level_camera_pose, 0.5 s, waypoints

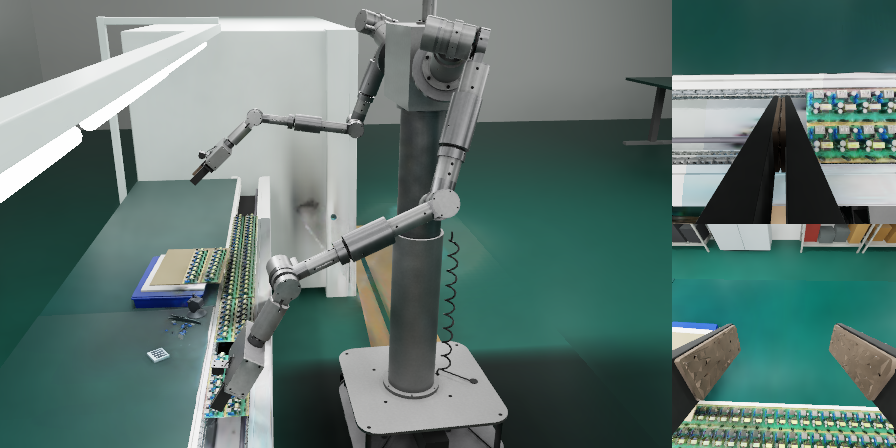R -495 584 2081, -72 69 -10, -14 1 99, 78. L -241 777 1051, -50 87 -5, -10 1 100, 0. Base. Camera 823, 0 34 94, 100 0 0
R376646770428569490486501599078 L440694513450587495490501600000 B500500500

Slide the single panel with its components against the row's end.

R376646770428569490487501599078 L438708514450587494490501600000
